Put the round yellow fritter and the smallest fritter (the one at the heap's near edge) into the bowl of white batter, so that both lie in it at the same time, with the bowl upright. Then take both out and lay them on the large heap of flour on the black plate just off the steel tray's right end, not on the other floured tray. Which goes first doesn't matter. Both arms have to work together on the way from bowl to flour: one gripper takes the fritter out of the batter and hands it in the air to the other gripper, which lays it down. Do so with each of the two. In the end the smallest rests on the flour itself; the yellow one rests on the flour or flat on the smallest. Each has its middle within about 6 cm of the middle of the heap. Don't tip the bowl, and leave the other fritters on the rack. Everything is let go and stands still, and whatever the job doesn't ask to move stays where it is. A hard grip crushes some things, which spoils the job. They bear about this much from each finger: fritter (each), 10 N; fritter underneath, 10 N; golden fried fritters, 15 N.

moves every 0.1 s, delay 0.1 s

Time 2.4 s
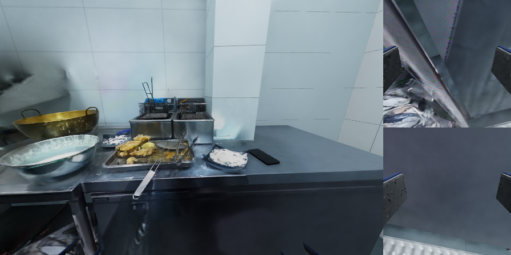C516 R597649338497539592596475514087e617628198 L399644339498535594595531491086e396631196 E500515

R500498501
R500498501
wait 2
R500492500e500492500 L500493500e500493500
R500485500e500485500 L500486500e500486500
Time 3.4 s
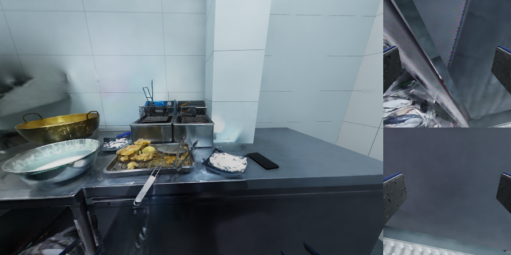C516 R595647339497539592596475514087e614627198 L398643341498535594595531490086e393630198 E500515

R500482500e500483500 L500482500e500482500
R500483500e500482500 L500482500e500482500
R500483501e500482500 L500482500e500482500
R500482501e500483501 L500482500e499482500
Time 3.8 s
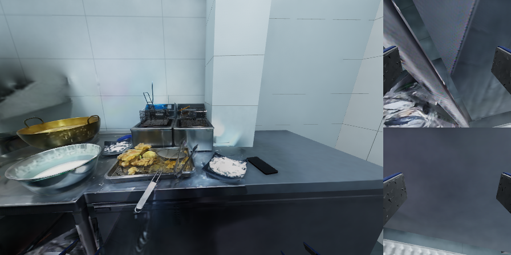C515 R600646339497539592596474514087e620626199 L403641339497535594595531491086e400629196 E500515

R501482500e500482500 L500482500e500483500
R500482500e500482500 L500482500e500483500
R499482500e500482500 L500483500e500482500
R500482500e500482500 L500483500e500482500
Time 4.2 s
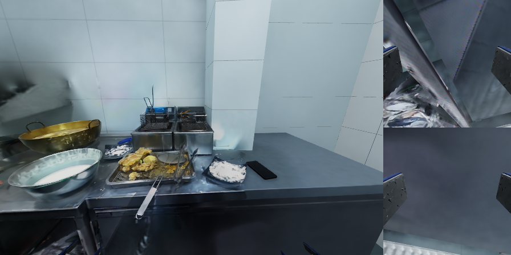C515 R600648343495539592595475516087e622628203 L403644341496535594595531492086e401631198 E500515

R501482500e500482500 L500482500e500483500
R500482500e500482500 L500482500e500483500
R500483500e500482500 L500482500e500482500
R500483500e500482500 L500482500e500482500
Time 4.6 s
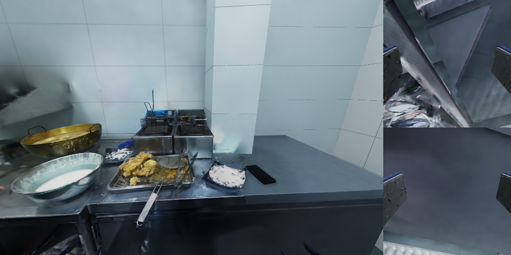C516 R597646341496539592596475514087e617627200 L399642341497535594595531491086e396629197 E500515

R500482500e500482500 L500482500e500482500
R500482500e500482500 L500482500e500482500
R500482500e500482500 L500482500e500482500
R500482500e500483500 L500482500e500482500
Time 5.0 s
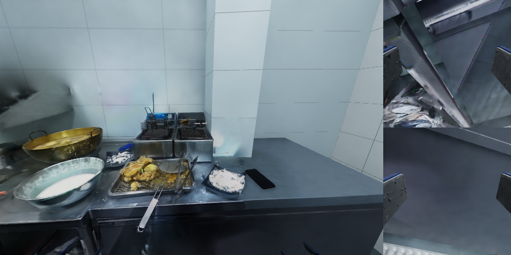C515 R599644342497539592596475514087e618624201 L401640343498535594595531491086e398627200 E500515

R500482500e500483500 L500482500e500483500
R500482500e500483500 L500482500e500482500
R500482500e500482500 L500482500e500482500
R500482500e500482500 L500482500e500482500
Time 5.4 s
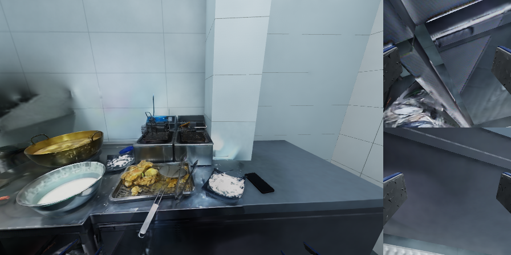C516 R597649338497539592596475514087e617630197 L400646338497535594595531491086e397633195 E500515

R500482501e500482501 L500483500e500482500
R500482501e500482501 L500483500e500482500
R500482500e500482500 L500482500e500482500
R500482500e500482500 L500482500e500483500
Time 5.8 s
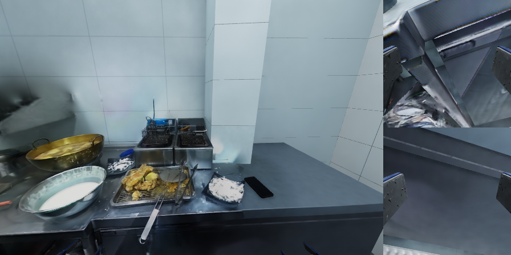C515 R600651338498539592596475513087e619631197 L403647340498535594595531490086e398634196 E500515

R500483500e500482500 L500482500e500483500
R500483500e500482500 L500482500e500482500
R500482500e500482500 L500482500e500482500
R500482500e500482500 L500482500e500482500
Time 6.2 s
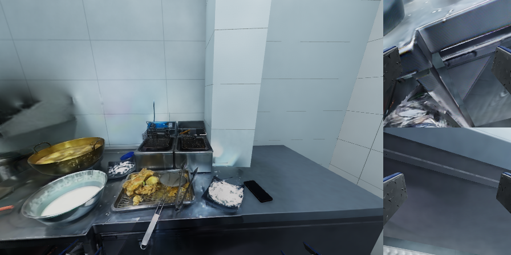C515 R599645339497539592596474514087e619626198 L401641339497535594595531491086e399629195 E500515

R500482500e500482500 L500482500e500483500
R500482500e500483500 L500482500e500483500
R500482500e500482500 L500482500e500482500
R500482500e500482500 L500482500e500482500
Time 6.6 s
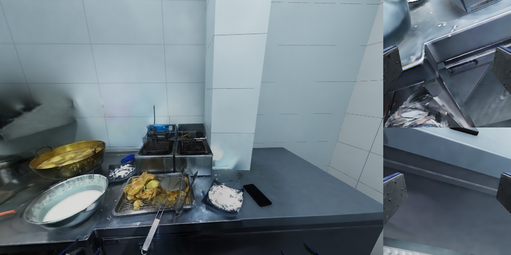C516 R596646339498539592596474513087e614626198 L399642342499535594595531490086e394629199 E500515

R500482500e500482500 L500482500e500482500
R500483500e500482500 L500483500e500482500
R500483500e500482500 L500482500e500482500
R500482500e500483500 L500482500e500482500
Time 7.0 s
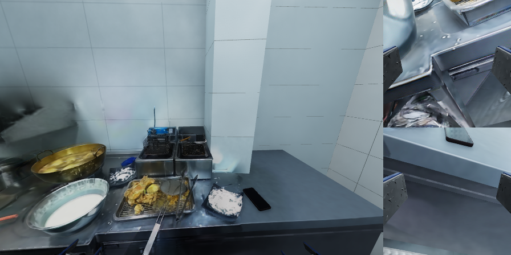C515 R597646341497539592596474514087e616626200 L400642342498535594595531491086e396629199 E500515

R500482500e500483500 L500482500e500482500
R500482500e500483500 L500482500e500482500
R500482500e500482501 L500482500e500482500
R500482501e500482501 L500483500e500482500
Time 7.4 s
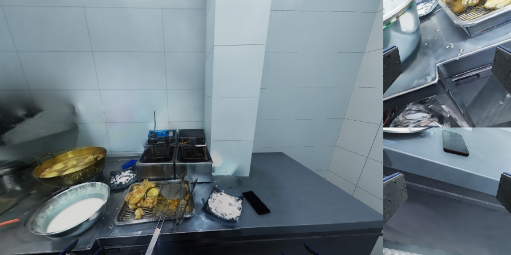C515 R596647342496539592596474515087e617627201 L399643341497535594595531492086e396630198 E500515

R500482501e500483501 L500482500e500482500
R500482500e500482500 L500482500e500482500
R500482500e500482500 L500482500e500482500
R500482500e500482500 L500482500e500482500
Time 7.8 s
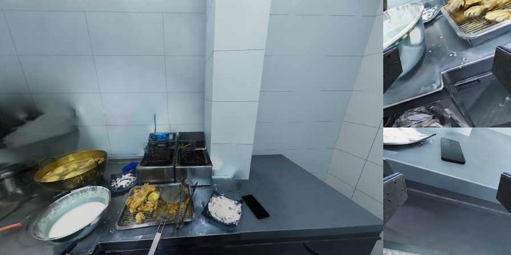C516 R598646338497539592596474513087e617626197 L401642340498535594595531490086e397629196 E500515

R500482500e500482500 L500482500e500483500
R500482500e500483500 L500482500e500483500
R500482500e500482500 L500482500e500482500
R500483500e500482500 L500483500e500482500
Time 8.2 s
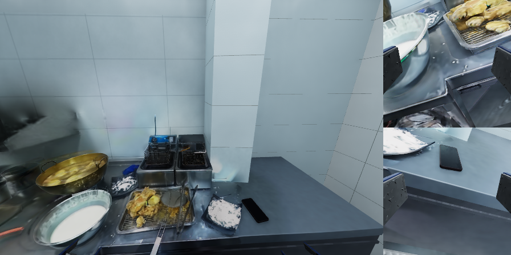C515 R593644338497539592596474514087e613624197 L396640338497535594595531491086e393627194 E500515

R500482500e500482500 L500482500e500482500
R500482500e500482500 L500482500e500482500
R500482500e500482500 L500482500e500482500
R500489500e500490500 L500489500e500490500
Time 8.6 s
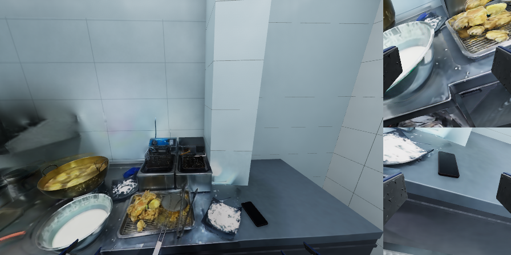C515 R598645340496539592595474515087e619626199 L400642338497535594595531492086e399629195 E500515

R500496500e500497500 L500496500e500497500
Re500500500 Le500500500
Re500500501 Le500500500
Re500500501 Le500500500
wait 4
E500674
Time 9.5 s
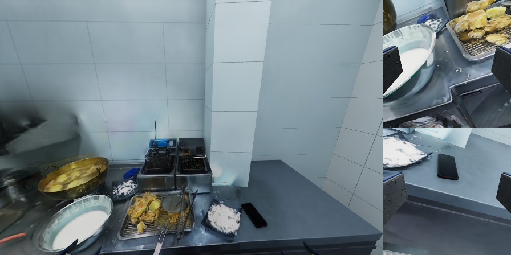C515 R599646338497539592596474513087e618626197 L402642340498535594595531490086e398629196 E500515

E500674
E500628
E500557
E500512
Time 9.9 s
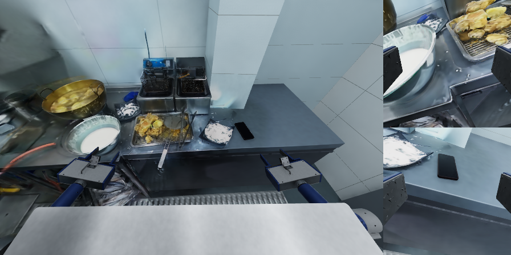C548 R597641335497539592596474514087e616621194 L399637336498535594595531491086e395624193 E500548

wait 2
L499499500500500501500e499499500
L497498501501502505500e494498500
L494495502502504510500e487496499
L492492502503506515500e481494499
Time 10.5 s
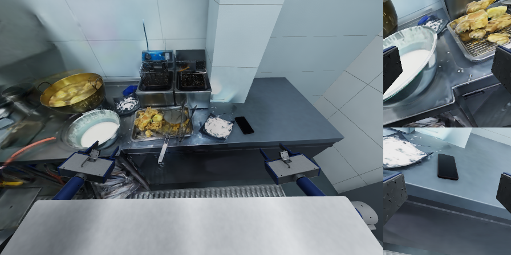C549 R595637336498539592596474513087e614618195 L396633338498534594593535489086e391620195 E500550

L491490503504508520500e475491498
L491487503505511524500e469488499
L494484504506513528500e465485500
L497483505507515532500e461483503
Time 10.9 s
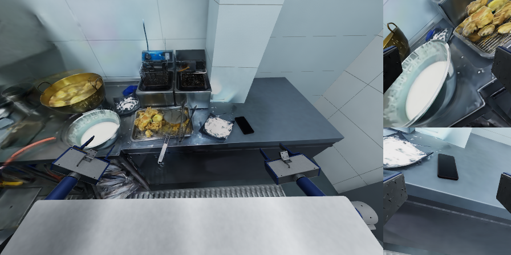C549 R595637336498539592596474513087e614618195 L393628340501527596574564481086e380616194 E500550

L503482505508518535500e458479506
L509481504509521537500e456476509
L515483503510524540500e455472513
L521486500510527542500e454469517
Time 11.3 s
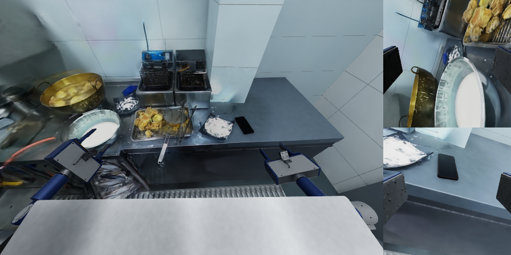C549 R595637336498539592596474513087e614618195 L395620342517519597523595477086e362607198 E500550

L529491497510530544500e455466523
L532497493512532544500e458464527
L534504488512534543500e461462532
L534510483513537545500e464459538
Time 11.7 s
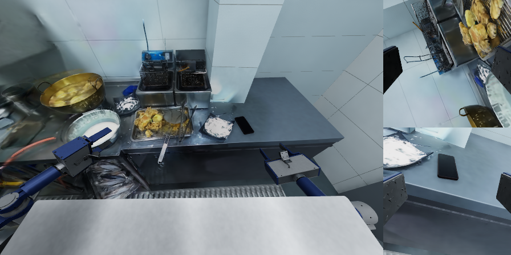C549 R595637336498539592596474513087e614618195 L408617340546524586452588501086e343592208 E500550

L531516480513539544500e469459543
L525521477513541544500e475460547
L519525475513543543500e480460552
L511526477513543541500e487461554
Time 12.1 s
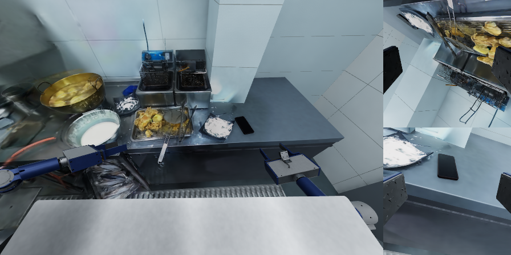C549 R595637336498539592596474513087e614618195 L420625331565549558424536554086e331575226 E500550

L505526479512543539500e493463557
L499523484513544538500e500465558
L495519490512544536500e506470559
L493514496512542533500e512473557
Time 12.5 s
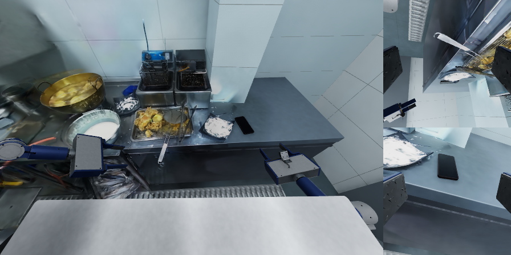C549 R595637336498539592596474513087e614618195 L421635323556578529470486594086e329560250 E500550

L493508503512541531500e517476555
L495502509511540529500e523480555
L499498512511537527500e526484551
L506492516511535525500e530487548
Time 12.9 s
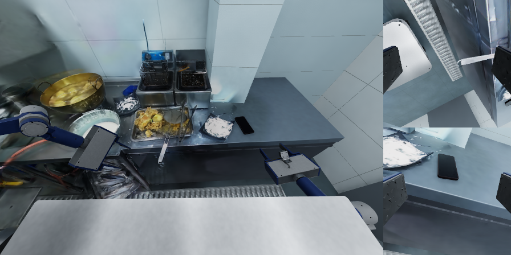C549 R595637336498539592596474513087e614618195 L418638324533593519532470590086e335551271 E500550

L511489518510533522500e532490544
L515486519510530519500e533492539
L518485518509527517500e533495534
L522485516509525515500e533498531
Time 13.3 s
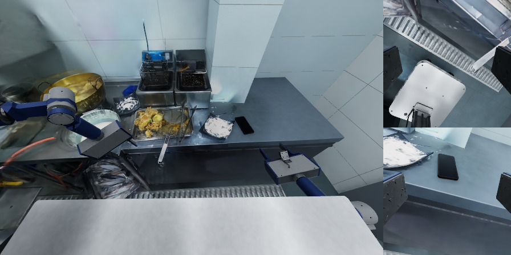C549 R595637336498539592596474513087e614618195 L422633332508597525583480553086e350546291 E500550

L524485513508522513500e532499526
L522485510507518511500e529500522
L521486508506515509500e526501517
L519488506505513507500e522501514
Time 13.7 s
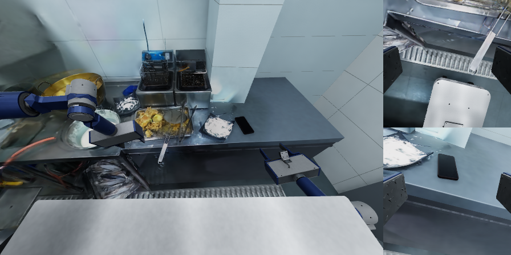C549 R595637336498539592596474513087e614618195 L430628337499594534596491525086e361546302 E500550

L516491504503510505500e517501510
L512493503502507504500e513501507
L507496501502504502500e508500504
L503499500e502500501
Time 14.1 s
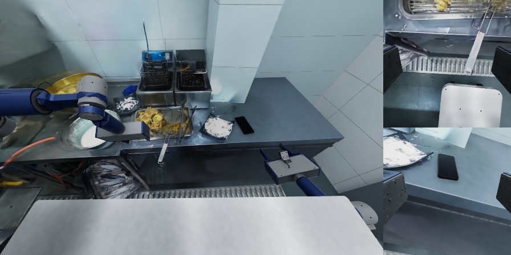C549 R595637336498539592596474513087e614618195 L437623339497592540600499509086e369547306 E500550

hold
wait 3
B505501500
B510501500
B515501500
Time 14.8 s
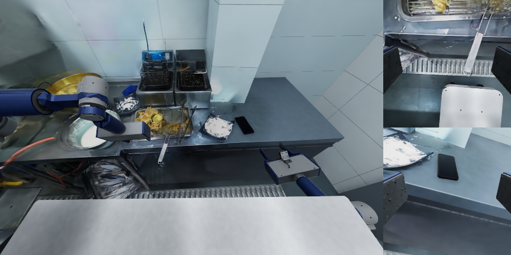C549 R595637336498539592596474513087e614618196 L438623340497591540600499508086e370547307 E500550

B518502500
B519502500
B519503500
B519503500
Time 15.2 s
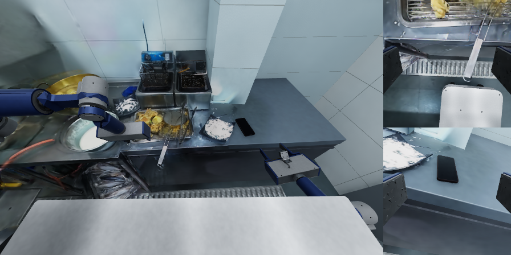C550 R599639336496539592596474515087e619620195 L441625337496591540600499510086e374548303 E500550

B519503500
B519502500
B518502500
B518502500
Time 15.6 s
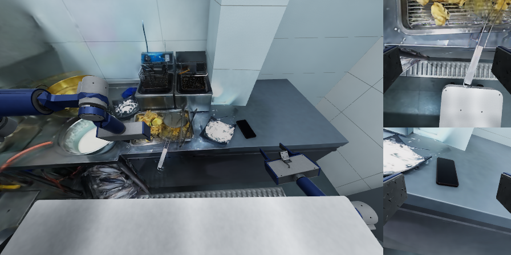C550 R600638337497539592596474514087e620618196 L443623339497591540600499509086e375547306 E500550

B518503500
B519503500
B519503500
B519502500
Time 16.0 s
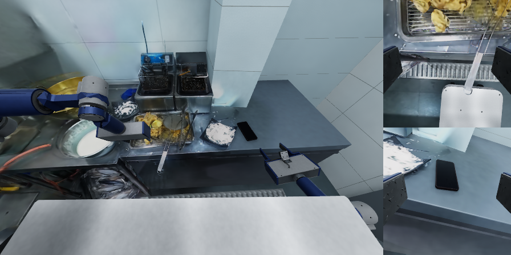C550 R594639337496539592595474515087e615620196 L437625338496591540599499510086e369548304 E500550

B519502500
B519502500
B519503500
B519503500
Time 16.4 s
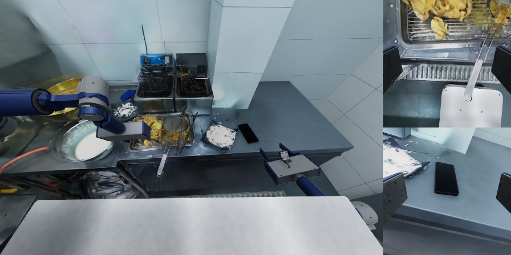C550 R597638335497539592596474514087e617618194 L439624337497591540600499510086e372547303 E500550

B518503500
B518502500
B518502500
B519502500
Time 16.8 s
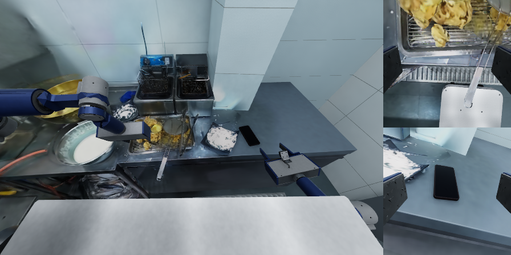C550 R594640337497539592596474514087e614621196 L437626339497591540600499509086e369550306 E500550

B519503500
B519503500
B519503500
B519503500
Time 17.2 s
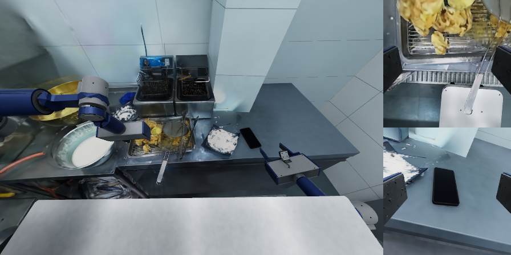C550 R596640333497539592596474514087e615621192 L438626335497591540600499509086e370550302 E500550

B519502500
B519502500
B518502500
B518503500
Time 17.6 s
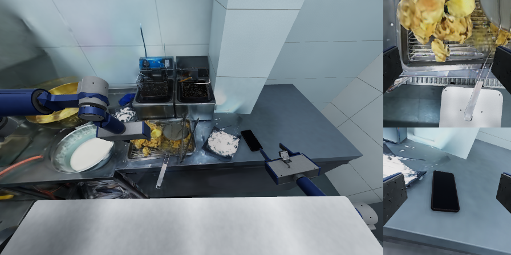C550 R597639334499539592596474512087e614620193 L440625340498591541600499507086e371548308 E500550

B518503500
B519503500
B519502500
B519502500
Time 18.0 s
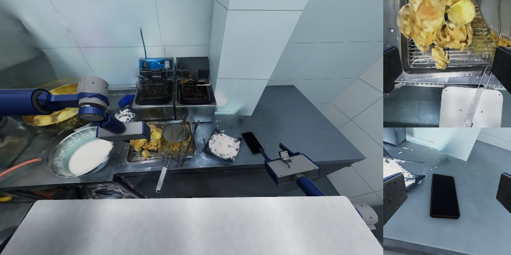C550 R596639335495539592595474515087e618620194 L439625334496591540599499511086e371548300 E500550

B519502500
B519503500
B519503500
B519503500
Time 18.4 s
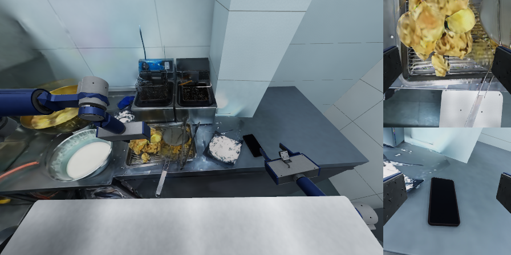C550 R596639335498539592596474512087e614620194 L439625340497591541600499508086e371548308 E500550

B518503500
B518502500
B518502500
B519502500
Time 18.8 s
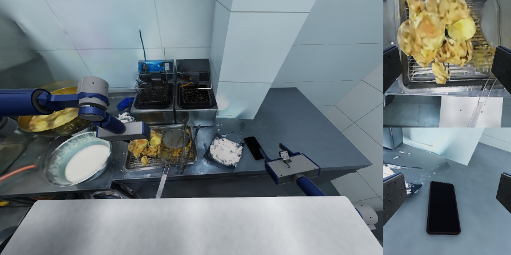C551 R595640333497539592596474514087e615621192 L438626335497591540600499509086e370549301 E500550

B519503500
B519503500
B519503500
B519502500
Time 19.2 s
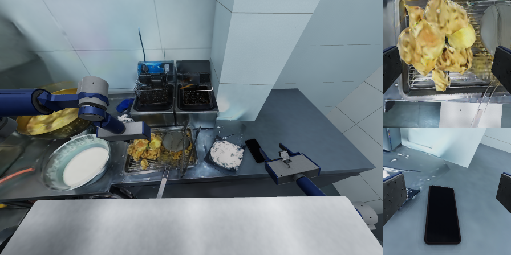C550 R592637334498539592596474513087e611617193 L435623337497591541600499509086e367546304 E500550

B519502500
B519502500
B518503500
B518503500
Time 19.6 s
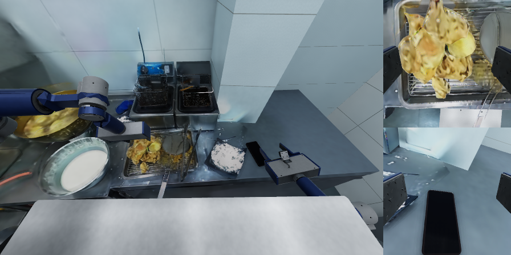C549 R595637337497539592596474514087e615617196 L438623339497591540600499510086e370546305 E500550

B518503500
B514502500
B509501500
hold
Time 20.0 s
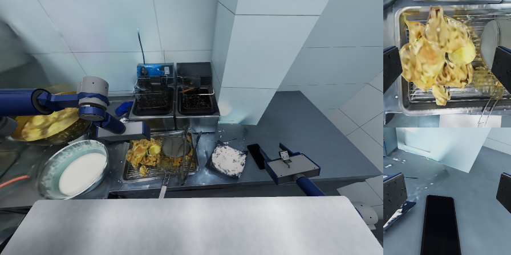C550 R600637335497539592596474514087e619618194 L443623338497591540600499509086e375547305 E500550

hold
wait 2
L499503497498499500500
L499508493496497499500
L499517484492495498500
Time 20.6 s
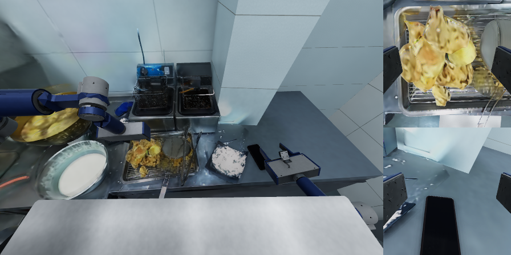C550 R600637335497539592596474514087e619618194 L443624337497592539600499510086e375547305 E500550

L499525476488493498500
L499533468484491497500
L499539462481490496500
L498535466483491496500
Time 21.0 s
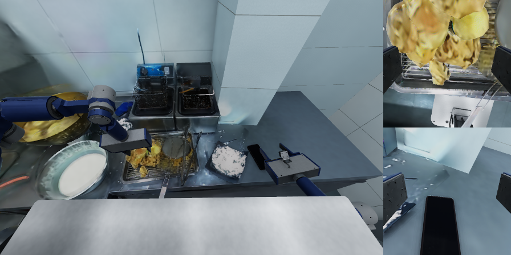C550 R600637335497539592596474514087e619618194 L443636325497598520598499521086e375554305 E500550

L499529472486492497500
L499520481491494498500
L499512489495497499500
L500505495
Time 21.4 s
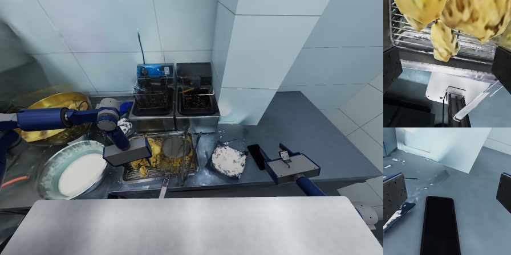C550 R600637335497539592596474514087e619618194 L442647315500600502595499531086e373562303 E500550

hold
hold
hold
L499505500500500500472
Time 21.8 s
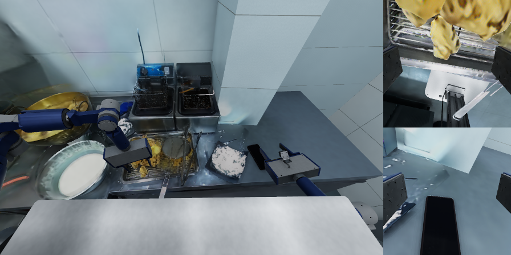C550 R600637335497539592596474514087e619618194 L442648314500600501595499532086e373563303 E500550

L499510499500500500472
L499521498500499500491
L499531499
L499530499
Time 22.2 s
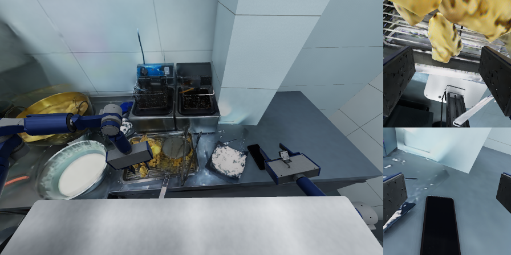C550 R600637335497539592596474514087e619618194 L442655314501600500595499533060e373566302 E500550

L500526499
L500519499
L500512499
L500509500
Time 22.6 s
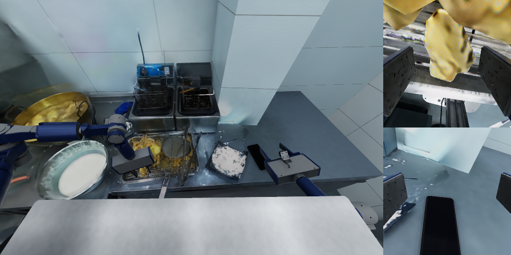C550 R600637335497539592596474514087e619618194 L441665314501600500594500534059e373571301 E500550

L500507500
L500503500
hold
hold
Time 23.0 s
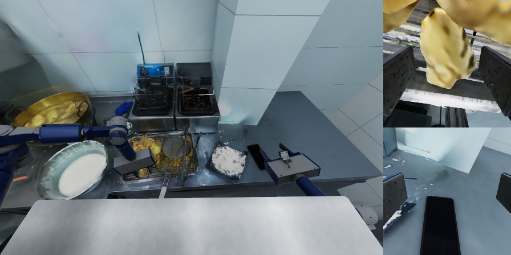C550 R600637335497539592596474514087e619618194 L442667314501600500594499534059e373572301 E500550

hold
L500500500500500500495
L500500500500500500495
L500500500500500500495
L500499500500500500495
L500499500500500500495
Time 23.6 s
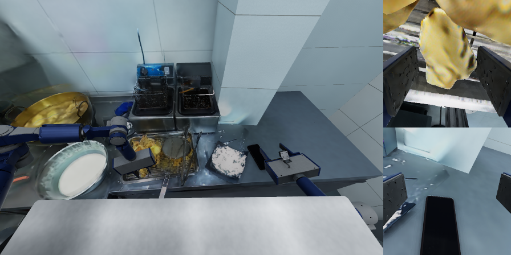C550 R600637335497539592596474514087e619618194 L442667314501600500594499534052e374572301 E500550

L500500500500500500495
L500500500500500500495
L500499500500500500495
L500499500500500500495
